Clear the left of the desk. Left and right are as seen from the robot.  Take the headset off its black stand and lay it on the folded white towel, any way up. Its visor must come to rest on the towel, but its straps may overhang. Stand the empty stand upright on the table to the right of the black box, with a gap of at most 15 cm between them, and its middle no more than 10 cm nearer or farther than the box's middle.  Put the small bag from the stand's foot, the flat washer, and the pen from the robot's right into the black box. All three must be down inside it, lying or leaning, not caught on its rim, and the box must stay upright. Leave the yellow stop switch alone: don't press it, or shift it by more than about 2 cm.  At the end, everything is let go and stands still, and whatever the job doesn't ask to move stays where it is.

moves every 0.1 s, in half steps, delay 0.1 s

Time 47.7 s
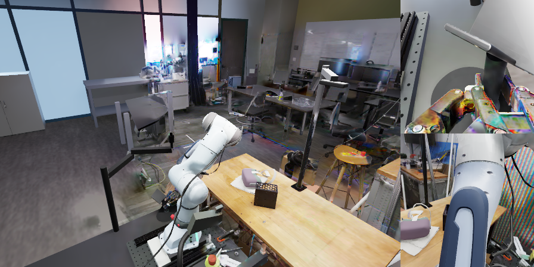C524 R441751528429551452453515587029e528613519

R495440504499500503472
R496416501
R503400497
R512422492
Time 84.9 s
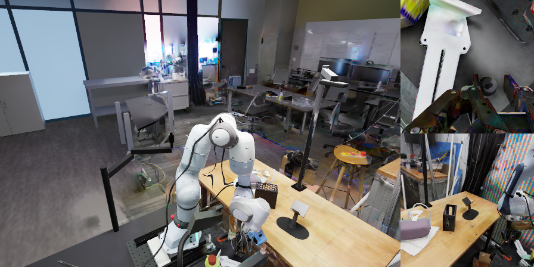C524 R547760453470595505515499599035e525592469

R496510495
R496510495
R496510495
R497508497
R497508497
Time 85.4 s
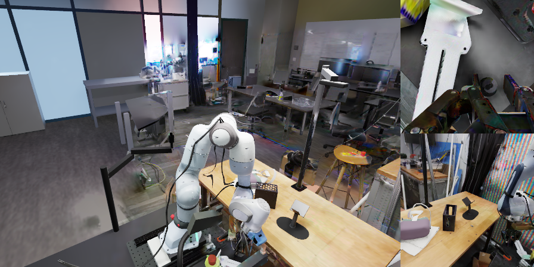C524 R546760453470595505514499599035e525592469

R497508497
R497508497
R497508497
R497508497
R497508497
R497508497
R497508497
R497508497
R497506497
R495504497
R495506497499500503493
R495506497499500503493
R494506495499500503495
R494506494
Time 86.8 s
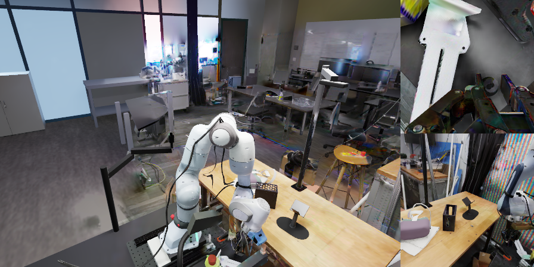C524 R547760454470595505514499599028e525592469

R494506494
R494506494
R494506495
R494506495
R494506495
R494506495
R494506495
R494506495
R494506495
R494506495
R494506495
R494502495499502503505
R494498495499502503505
R493494498
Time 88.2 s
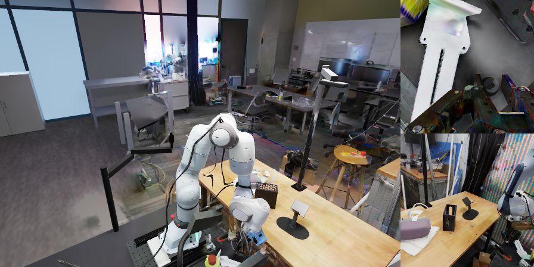C524 R547760453470595505514499599032e525592469

R495490504
R495490504
R495490504
R495490504
R495490504
R497490503
R500490506
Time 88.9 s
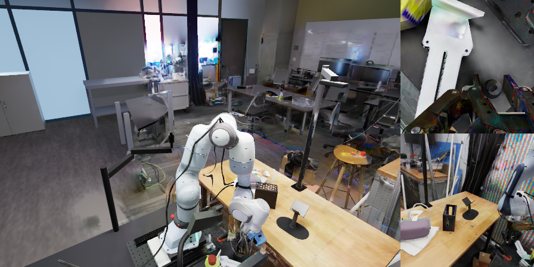C524 R546760453469595505514499599034e525592469

R504490507
R506490506
R506492505
R503496501
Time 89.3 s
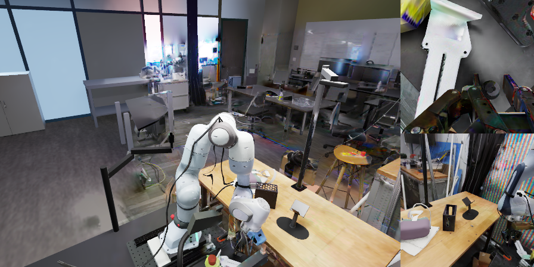C524 R546759453469595505515500599034e524592469

R502498499
hold
hold
hold
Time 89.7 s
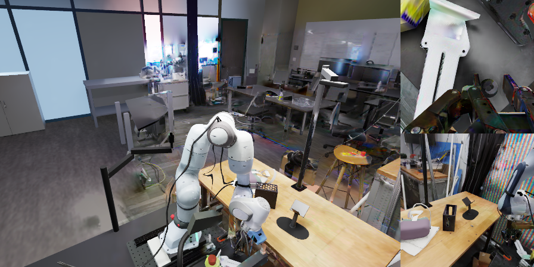C524 R546759454469595505515500599034e523591469

hold
R499506498
R499508498
R499510498
R499512498
R499514498
R499516498
R502516499
R502518499
R502516499
R504516499
R504516499
R506516498
R506514498
R505512496
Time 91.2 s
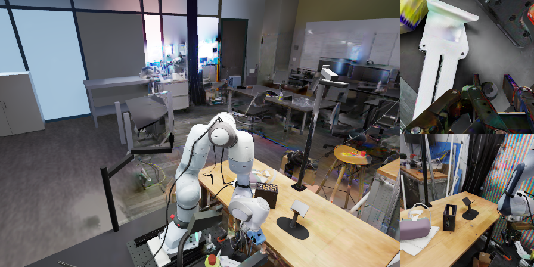C524 R545760454469595505515500599034e524592469

R506506494
R506506494
R506506494
R505506494
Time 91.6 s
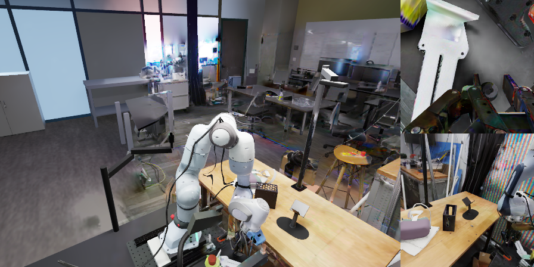C524 R545760454469595505515499599034e525592469

R505506494
R505506494
R505506494
R505506494
R505506494
R506506494
R506502494
R506500494
R506500494
R506500494
R506500494
R506500494
R506500494
R506500494
R506500494
R506500494
R506500494
R506500494
R506500494
R506500494
R506500494
R506500494
R506500494
R510500493
R512500492
R513500494
R513500494
R512500492
R512500492
R512500492
R513500494
R512500492
R512500492
R513500494
R512500492
R512500492
R513500494
R512500492
R517500493
R518500492
R518500492
R513500494
R507500496
R505500494
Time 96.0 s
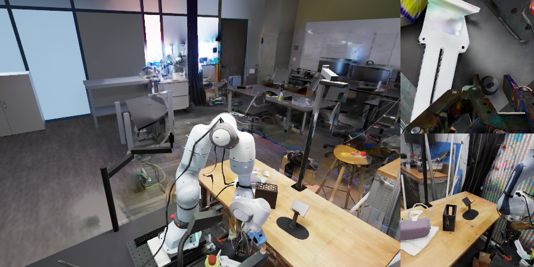C524 R547760454470595505515499599034e526592469

R503500495
hold
hold
hold
hold
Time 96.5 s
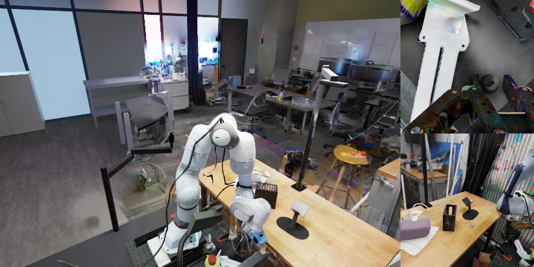C524 R547760453470595505515499599034e526592469

hold
hold
hold
hold
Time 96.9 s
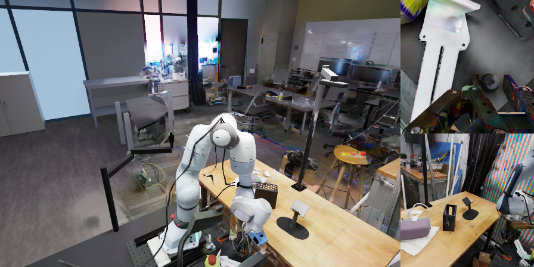C524 R548760453470595505515499599034e526593469

hold
hold
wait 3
R496492501
R496484501
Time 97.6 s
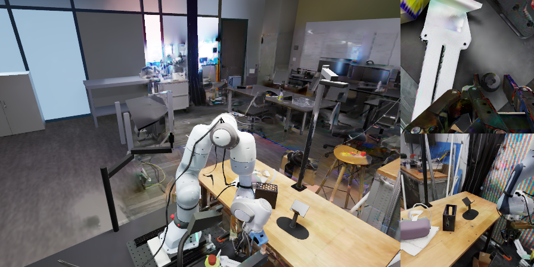C524 R548760453469595505515500599034e526592469

R497462503
R499442509
R502444518
R506452525
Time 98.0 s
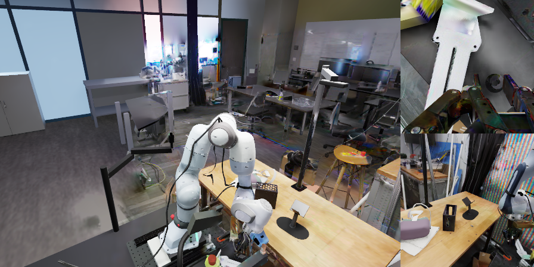C524 R547758450468595503513501599034e524592468

R503464529503504495500
R496476528
R494480527
R495482525
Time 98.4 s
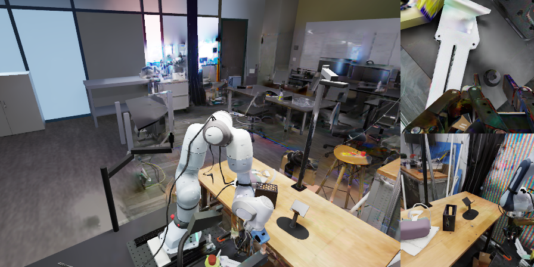C524 R548755451469595504513500599034e519589468

R498484521
R500486515
R500492506
hold
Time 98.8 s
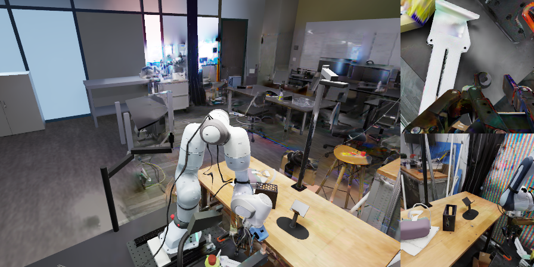C524 R548753453470595505514500599034e516588468

hold
R501504496
R501504497
R501504497
R501504497
R501504497
R501504497
R501504497
R501504497
R499514492
R498522488
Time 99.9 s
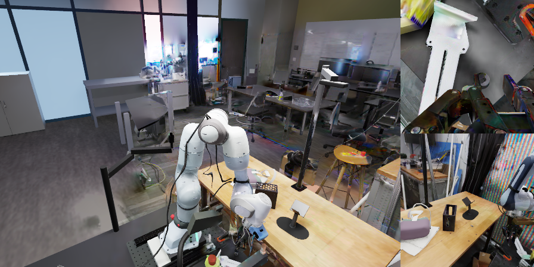C524 R547753453470595505515499599034e516588468

R498528486
R500526487
R503526491
R505524494
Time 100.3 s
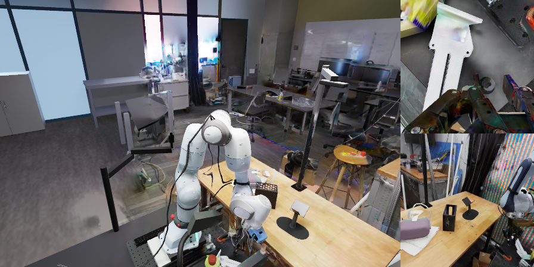C524 R546755452468595504515501599034e519589468

R505524496
R506520498
R506520498
R506520498
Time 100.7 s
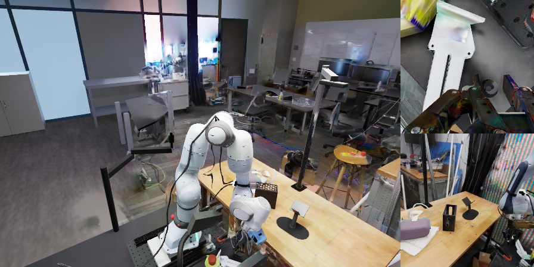C524 R545758452468595504515501599034e522591469

R508516498
R508512498
R508508498
R508506498
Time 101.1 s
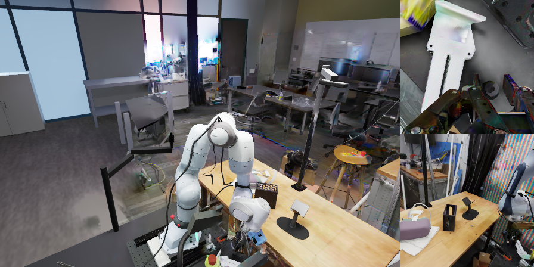C524 R545759452468595504515501599034e524592469

R508504498
R506504498
R504502499
hold
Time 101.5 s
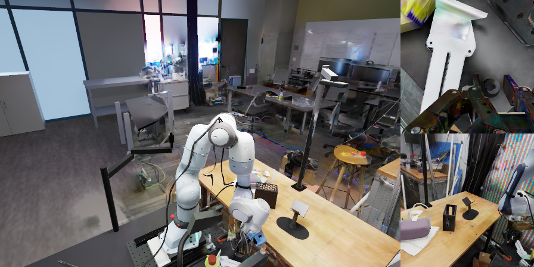C524 R546760452469595505515500599034e525592469

hold
hold
R500502500
R498504501
R498506501
